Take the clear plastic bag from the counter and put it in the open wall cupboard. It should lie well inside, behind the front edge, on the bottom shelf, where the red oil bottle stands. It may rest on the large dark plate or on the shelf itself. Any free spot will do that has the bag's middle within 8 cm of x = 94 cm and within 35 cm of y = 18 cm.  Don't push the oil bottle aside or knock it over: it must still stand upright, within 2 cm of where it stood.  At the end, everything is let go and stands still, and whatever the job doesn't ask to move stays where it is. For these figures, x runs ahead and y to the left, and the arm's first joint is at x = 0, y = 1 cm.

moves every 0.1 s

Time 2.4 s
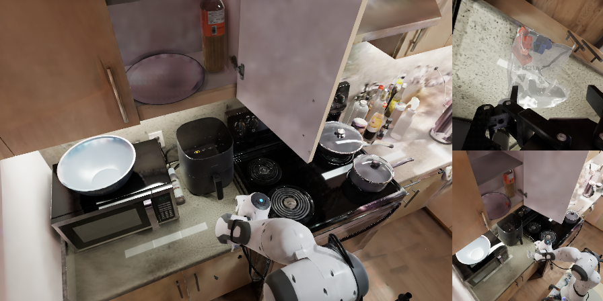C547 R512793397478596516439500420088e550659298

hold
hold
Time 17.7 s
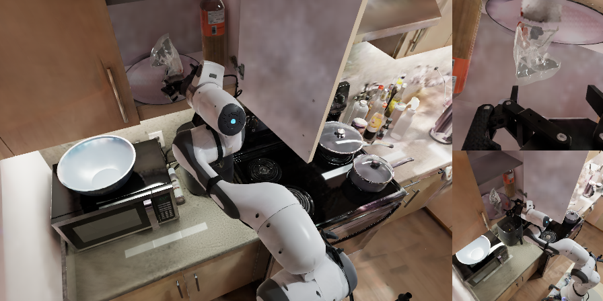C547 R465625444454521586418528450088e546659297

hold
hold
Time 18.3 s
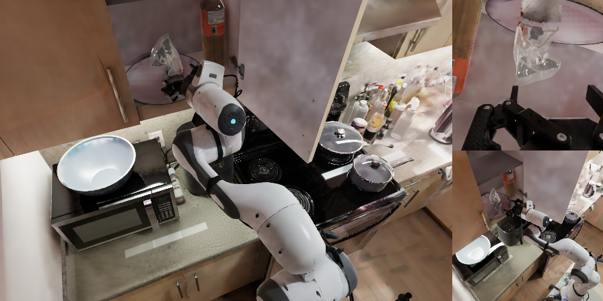C547 R465625444454521586418528450088e546659297

done
